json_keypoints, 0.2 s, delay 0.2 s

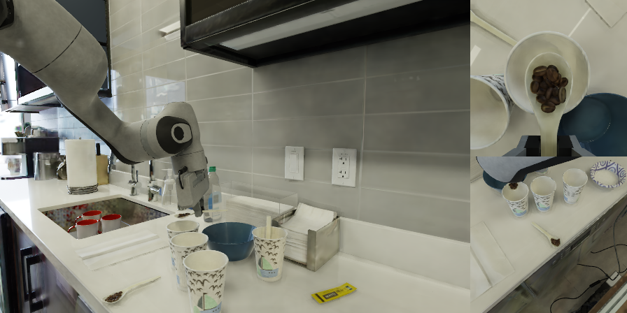R 637 119 157, 13 -14 -98, 80 60 2, 12. Camera 180 -421 367, 74 67 -9, 67 -74 0
{"arm": {"points": [622.0, 136.2, 274.5, 624.2, 109.3, 156.4, 650.0, 128.7, 156.9]}}

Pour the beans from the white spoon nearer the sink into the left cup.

{"arm": {"points": [623.6, 135.1, 276.9, 626.9, 106.4, 159.5, 650.0, 123.4, 159.5]}}
